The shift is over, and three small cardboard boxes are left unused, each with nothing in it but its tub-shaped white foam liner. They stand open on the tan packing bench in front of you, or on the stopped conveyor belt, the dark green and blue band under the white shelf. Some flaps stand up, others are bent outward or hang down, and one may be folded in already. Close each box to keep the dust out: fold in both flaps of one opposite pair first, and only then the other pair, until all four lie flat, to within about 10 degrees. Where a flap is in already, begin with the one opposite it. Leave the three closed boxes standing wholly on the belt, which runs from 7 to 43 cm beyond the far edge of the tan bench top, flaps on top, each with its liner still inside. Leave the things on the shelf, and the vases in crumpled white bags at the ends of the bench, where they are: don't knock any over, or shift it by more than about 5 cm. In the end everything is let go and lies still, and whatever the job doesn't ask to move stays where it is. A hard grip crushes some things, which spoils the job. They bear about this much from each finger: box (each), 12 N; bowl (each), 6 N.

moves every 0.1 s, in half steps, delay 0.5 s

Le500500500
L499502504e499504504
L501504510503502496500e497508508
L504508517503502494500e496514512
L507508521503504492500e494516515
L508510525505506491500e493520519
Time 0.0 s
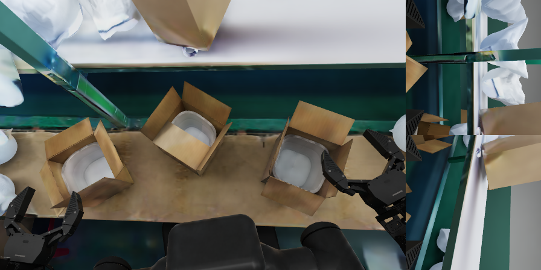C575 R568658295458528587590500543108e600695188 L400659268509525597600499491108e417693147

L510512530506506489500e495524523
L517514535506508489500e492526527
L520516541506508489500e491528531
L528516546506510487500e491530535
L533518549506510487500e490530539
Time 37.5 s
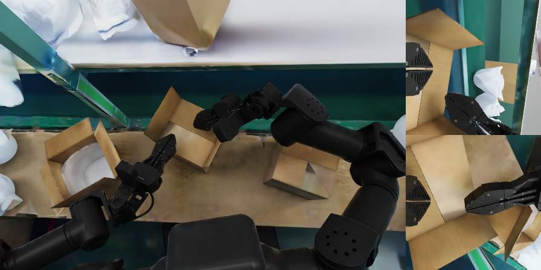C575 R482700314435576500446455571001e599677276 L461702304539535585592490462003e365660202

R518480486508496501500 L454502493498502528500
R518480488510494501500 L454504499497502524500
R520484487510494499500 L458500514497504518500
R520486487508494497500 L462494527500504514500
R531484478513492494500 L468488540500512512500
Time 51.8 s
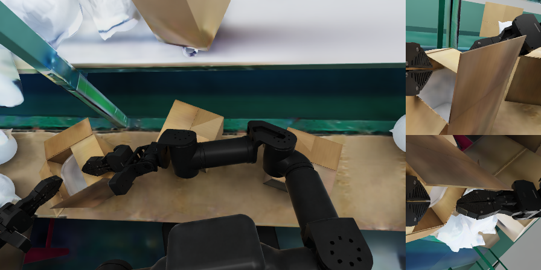C575 R391709281409539490465435568001e539685286 L373707273546545577496587452003e379674167

R502504500 L501488504
R502504500 L501488504
R502504500 L501488504
R502504500 L499492504
R502504500 L500494502
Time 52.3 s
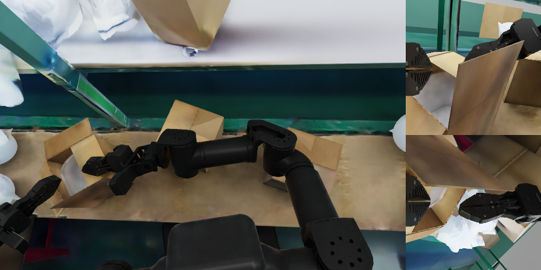C575 R391709281409540490465435567001e539684286 L373704273546545577496587452003e379673166

R502504500
R502504500
R502504500
R502504500
R502504500 L490498501503494494500e502506500
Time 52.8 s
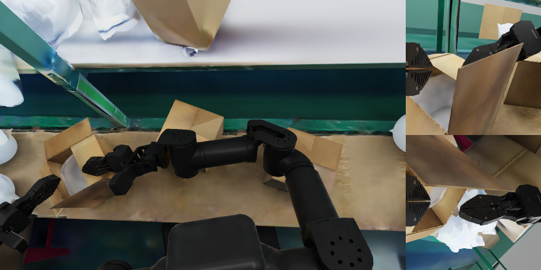C575 R391709281409540490465435567001e539684286 L373703273546544577496588452003e379673166

R502504500 L457494502505480482500e513524496
R502504500 L416498496507460465500e528548490
R502504500 L385510485510444447500e544570490
R502504500 L373532470512440431500e557590496
R502504500 L384560461516442417500e565602513
R502504500 L408590463520448406500e571606528
R502504500 L445612472522460402500e573600543
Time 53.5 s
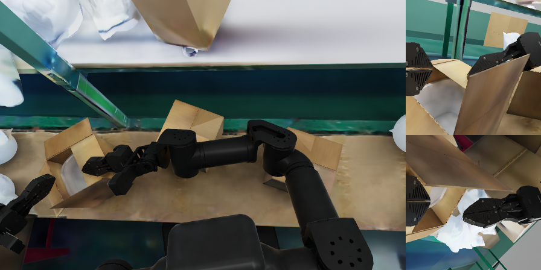C575 R391709281409540490465435567001e539684286 L367701274542538583508589455003e381676166

R502504500 L481616489526474407500e569590556
R502504500 L507606505526484419500e560574559
R502504500 L520582517523490439500e547554551
R502504500 L520550517515496464500e529532535
R502504500 L513520510506500487500e512512516
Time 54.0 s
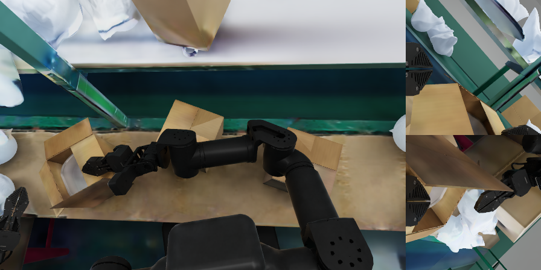C575 R391709281409540490465435567001e539684286 L339714265511506599580559487003e395698168

R502504500 L503504505
R502504500
R502504500
R502504500
R502504500
